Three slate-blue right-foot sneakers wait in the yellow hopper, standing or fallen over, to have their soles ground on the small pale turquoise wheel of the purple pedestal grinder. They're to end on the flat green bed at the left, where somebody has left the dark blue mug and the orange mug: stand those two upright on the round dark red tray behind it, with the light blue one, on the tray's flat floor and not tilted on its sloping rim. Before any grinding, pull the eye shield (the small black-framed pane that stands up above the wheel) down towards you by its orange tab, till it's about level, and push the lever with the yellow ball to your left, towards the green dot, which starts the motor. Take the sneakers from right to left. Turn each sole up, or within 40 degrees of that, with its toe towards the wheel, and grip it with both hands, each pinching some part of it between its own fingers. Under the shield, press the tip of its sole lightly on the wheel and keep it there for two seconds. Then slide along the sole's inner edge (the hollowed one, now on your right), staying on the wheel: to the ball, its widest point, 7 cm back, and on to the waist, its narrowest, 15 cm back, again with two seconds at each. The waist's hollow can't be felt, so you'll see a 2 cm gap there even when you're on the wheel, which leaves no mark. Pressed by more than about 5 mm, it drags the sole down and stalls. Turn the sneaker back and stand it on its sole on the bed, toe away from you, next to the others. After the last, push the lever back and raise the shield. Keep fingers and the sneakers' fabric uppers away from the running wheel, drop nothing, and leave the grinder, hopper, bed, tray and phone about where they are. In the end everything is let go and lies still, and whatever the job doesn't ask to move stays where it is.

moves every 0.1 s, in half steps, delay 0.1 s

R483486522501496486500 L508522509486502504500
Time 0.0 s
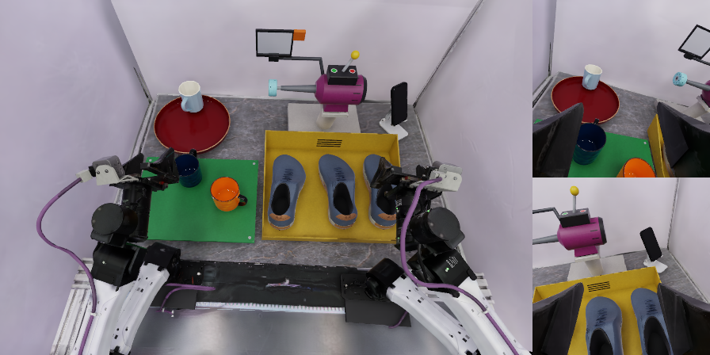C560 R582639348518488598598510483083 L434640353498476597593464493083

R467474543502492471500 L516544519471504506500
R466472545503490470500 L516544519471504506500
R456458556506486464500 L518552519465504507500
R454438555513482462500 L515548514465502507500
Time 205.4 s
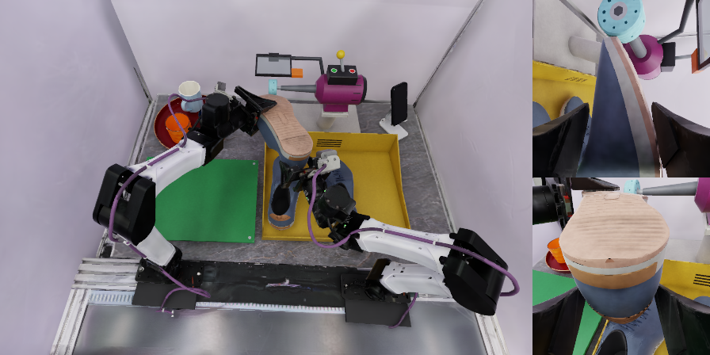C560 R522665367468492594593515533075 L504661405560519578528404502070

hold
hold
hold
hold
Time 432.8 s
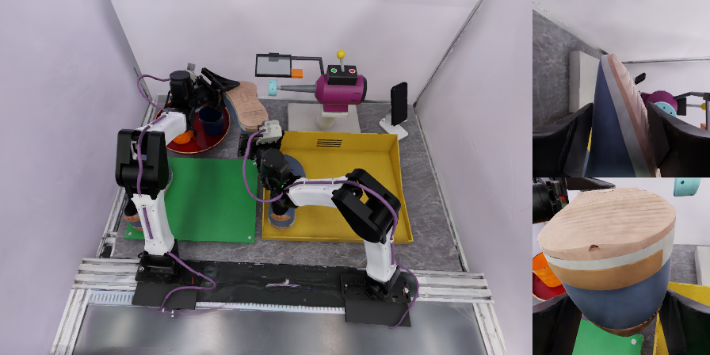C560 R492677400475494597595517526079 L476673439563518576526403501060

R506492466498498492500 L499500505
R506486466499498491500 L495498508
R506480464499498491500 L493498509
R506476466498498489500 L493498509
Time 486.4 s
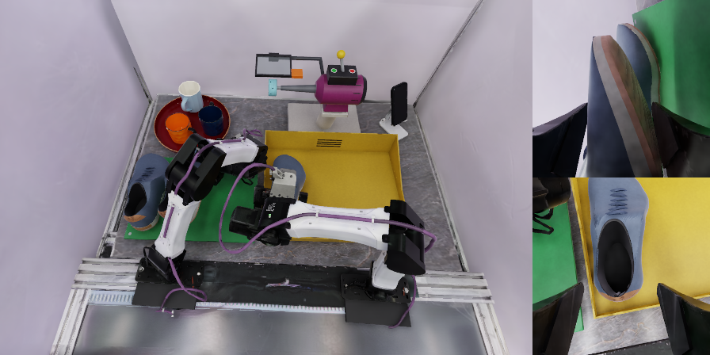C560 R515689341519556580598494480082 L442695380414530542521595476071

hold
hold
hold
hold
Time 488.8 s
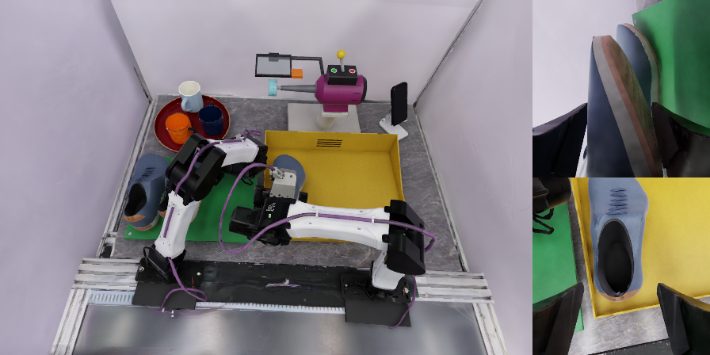C560 R515689341519556580598494480082 L442695380414530542521595476071

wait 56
R501516506497500499500 L487514501502500496490
R504530514496498500500 L476530503505498492490
R506544518 L470542501507498491490
R501546518494496501500 L466540502508498490490
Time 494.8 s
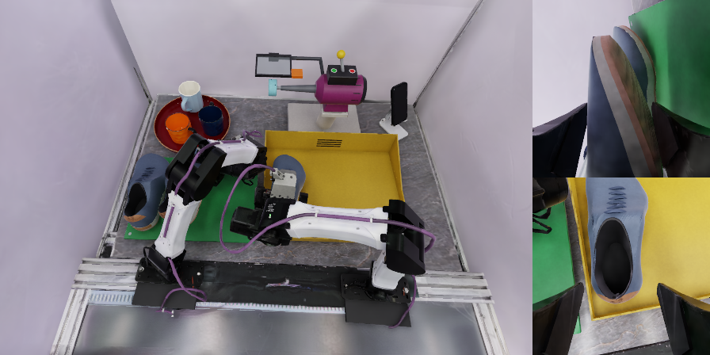C560 R516692342520556580598493480082 L441698380414530542521595475070

R493528511496496505500 L477522504508498490490
R488524507495496508500 L485514506508500490490
R489522504497496506500 L490508506509500492490
R493526504496498505500 L488510503508500493490
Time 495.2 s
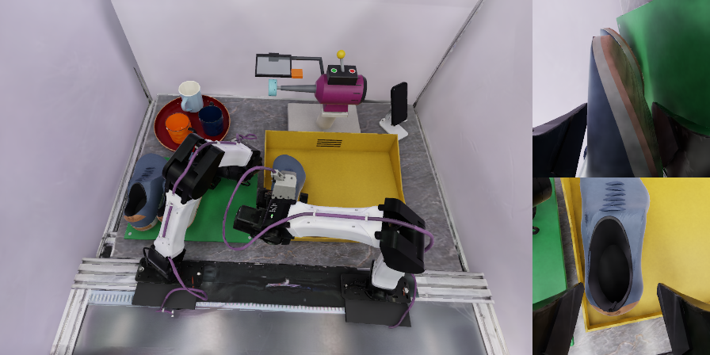C560 R517697344520556580598492481082 L438704380415532541524594477070

R492518502495498503500 L484510500506500494490
R492508502496498505500 L482510501505498497490
R493506500495498503500 L482506501505498497490
R495506499494498501500 L482506501505498497490
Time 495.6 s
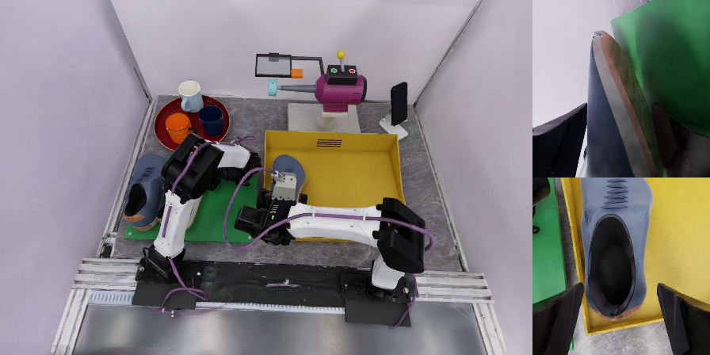C560 R517699345519556580598493481082 L437706380415533542525594477070

R496506498494500501500 L479510501505498497490
R496506498494500501500 L479512501505498497490
R496504498 L481512500505498497490
R496502498 L484512500507498496490
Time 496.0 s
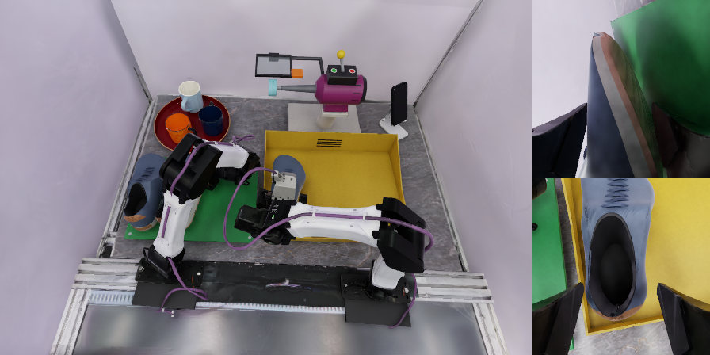C560 R517700345519557580598493481082 L436706381416533542525594477070

L486512499505498497490
L485510498505496497490
L485510498505496497490
L485510498505496497490
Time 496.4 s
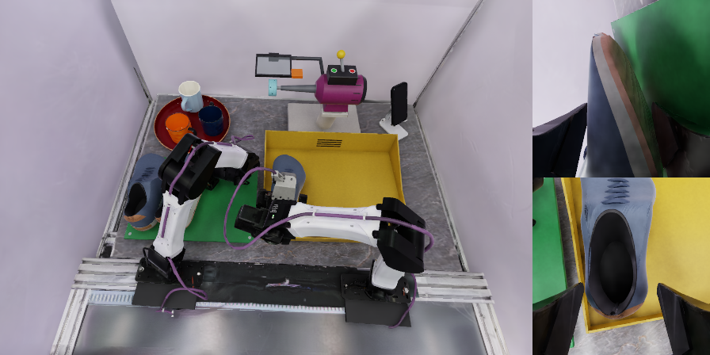C560 R516700344519559579598493482082 L436706381416533543525594477070

R497498502 L487510498505496497490
R497498502 L492512498504496495490
R497498502 L499512498504498495490
L502510499
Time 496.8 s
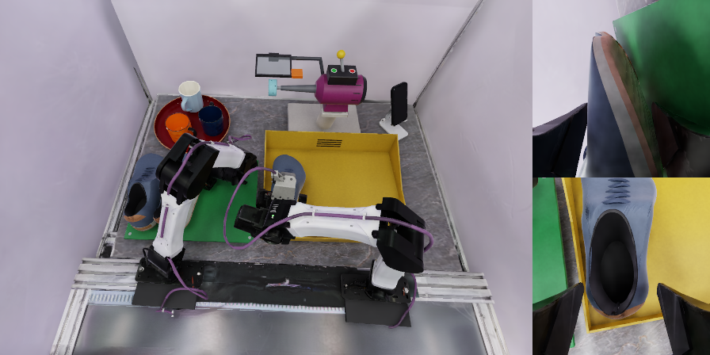C560 R516700344519559579598493482082 L434706381415532543525594478070

L502510499
L502510499
L502510499
L502510499
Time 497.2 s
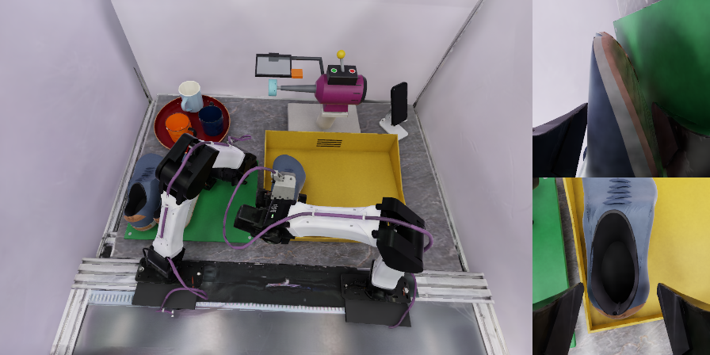C560 R516700344519559579598494482082 L434706381415532543525595479070

L502510499
L502510499
L502510499
L502510499
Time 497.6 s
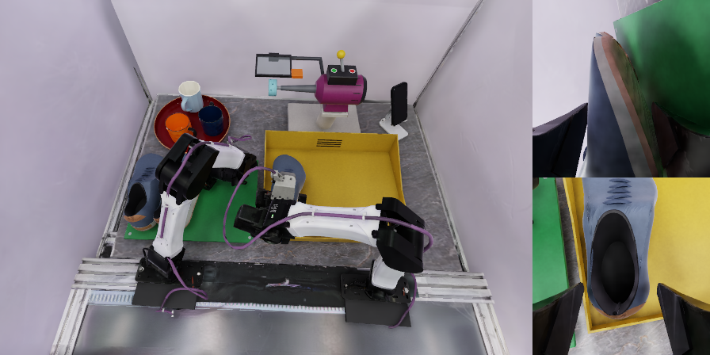C560 R516700344519559579598494482082 L434706381415532543525595479070

L502510499
L502510499
L502510499
L503508498
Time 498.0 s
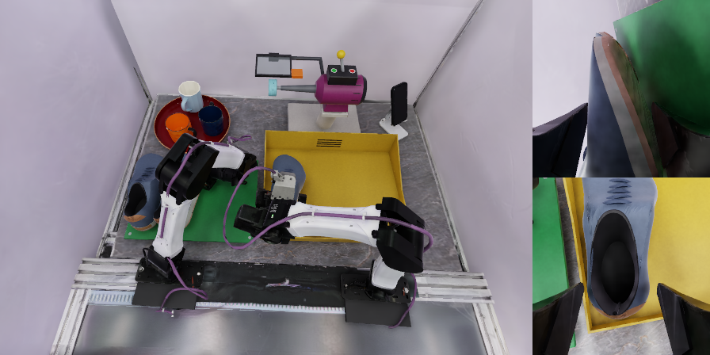C560 R516700344519559579598494482082 L434706381416532543525595479070

L503510498
L502508499
L502508499
L502508499
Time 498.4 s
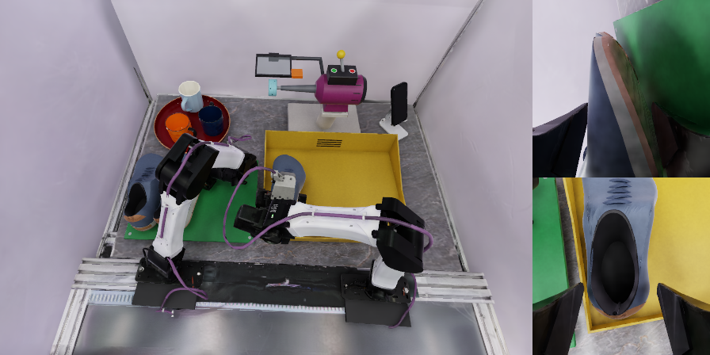C560 R516700344519559579598494482082 L434706381416532543525595479070

L502508499
R501504502 L502504499500498496514
R500510504 L502500499500498496514
R501516506 L502500499500498496513
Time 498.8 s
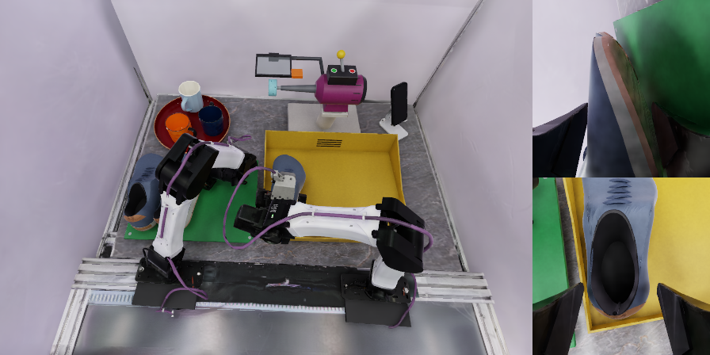C560 R516700344519559579598494482082 L434706381416532543525595480075

R504522507 L503504498
R505528504 L505504497
R506532503 L505504497495500499500
R510538501 L522504501491502493500
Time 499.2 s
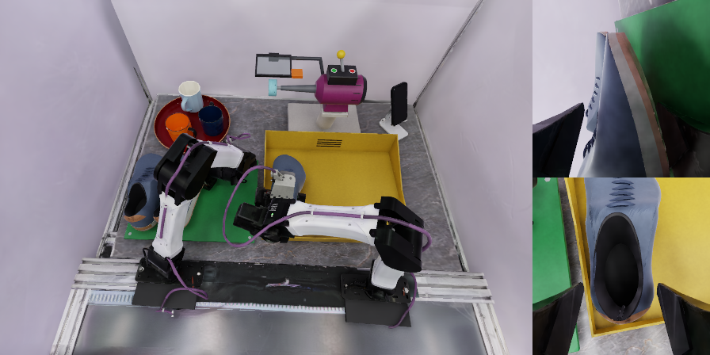C560 R515701346518558579598496481082 L433706381416532543527595482081

R511538503 L538504505488504488500
R510530501 L553504511486508485500
R507522500 L565502515485510486500
R506516499 L570498517486516488500
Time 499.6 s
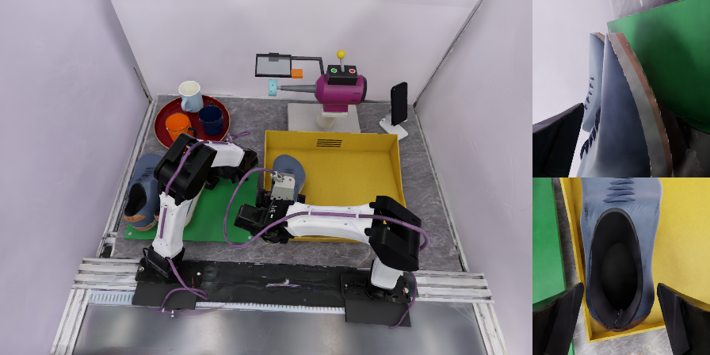C560 R516704346519558579598494481082 L436707382417538542532593480082

R506516499 L573496517488520488500
R506516499 L556496511491516489500
R506512499 L555496514493516488500
R503506498 L555498519495516484500
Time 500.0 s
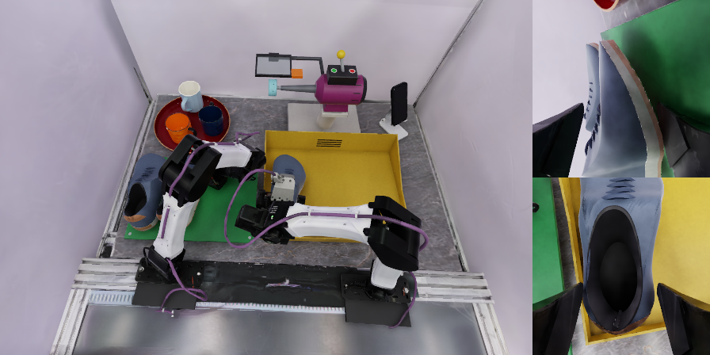C560 R516706346519558579598494481083 L442707383421542544533590472082

R503504498 L560498518496518481500
R503502498 L554496517499516482500
R503502498 L551496516499514482500
R503502498 L549494515498514480500
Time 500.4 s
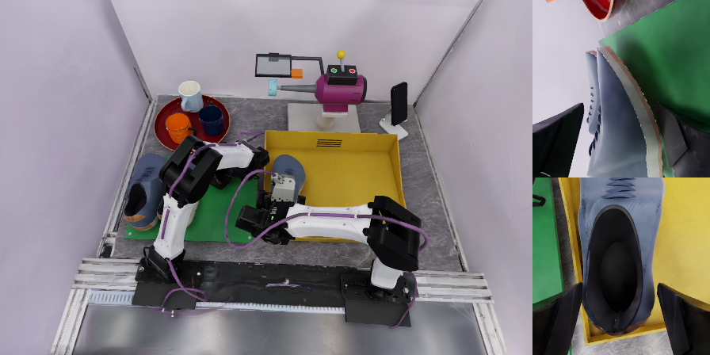C560 R516706346518558579598494482083 L445708384424546547532588466082

L550494514499514479500
L554494517500514477500
L554494517502514476500
L549494515504512479500
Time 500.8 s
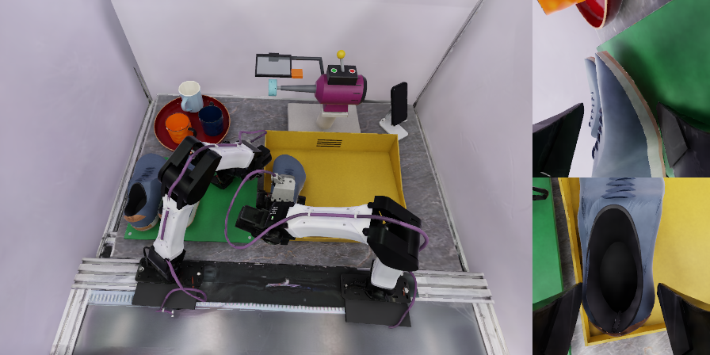C560 R516706346518558579598494482083 L448708385428550548533586460082

R502500499499500498460 L542494512505510481500
R502500499499500498460 L538494510506508483500
R502500499500500500460 L535494507507506484500
R502500499500500500460 L532494507508504486500
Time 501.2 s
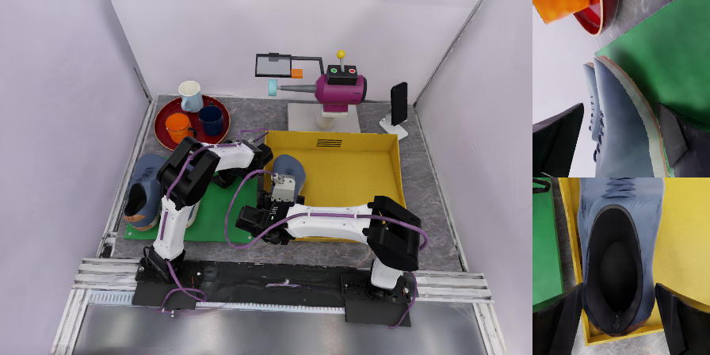C560 R516706346518558579598494482077 L449708386431553549534584458082

R502500499500500500460 L532494507508504486500
R502500499500500500460 L527492507509502488500
L519494505507500489500
L510494506506500494500
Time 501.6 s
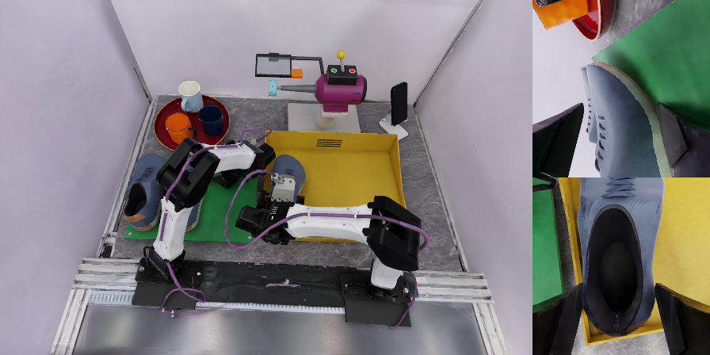C560 R516706346518558579598494482077 L453708386434555551537583458082

L503494505
L500494504
L500494504
L499494503
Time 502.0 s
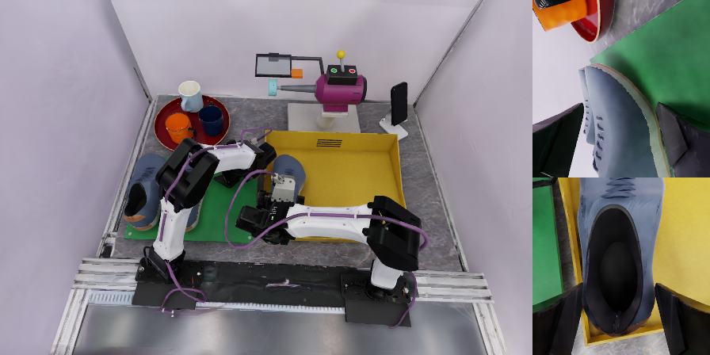C560 R516706346518558579598494482077 L454708386436556552539582459082

L499494503
L496494500
L496494500
L496494500
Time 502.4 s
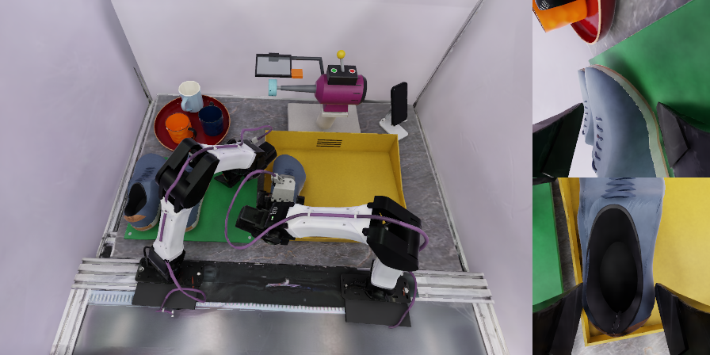C560 R516706346518558579598494482077 L454708387436556552540582460082

L496494500
L496494500
L496494500
L496496500
